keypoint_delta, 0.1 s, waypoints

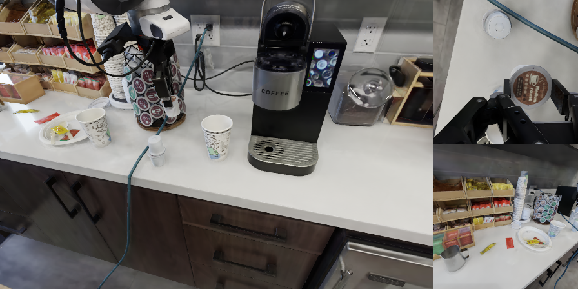R -134 273 554, 2 99 10, -6 -10 99, 49. Camera 473, -2 62 79, 100 3 0

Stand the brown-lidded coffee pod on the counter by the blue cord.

R526592515465494529470504450
